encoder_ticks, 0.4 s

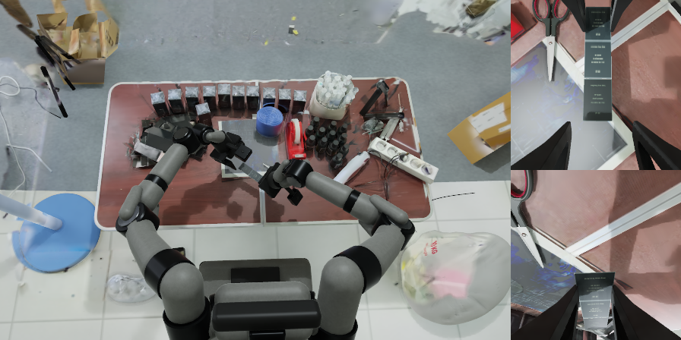R joints -41 41 -60 -110 -125 -58 -6, 409 -33 78, 24 32 -92, -80 60 0, 27. L joints -45 29 -47 -74 -6 -15 -83, 471 59 111, -28 -45 -85, -81 58 -3, 49. Camera 26 29 1272, 34 -2 -94, -2 -100 2
1578,2511,1360,798,627,1391,1982,27,1541,2383,1516,1203,1983,1881,1106,49

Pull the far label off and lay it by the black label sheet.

1530,2512,1308,821,655,1433,1976,16,1536,2368,1489,1226,1988,1868,1132,49
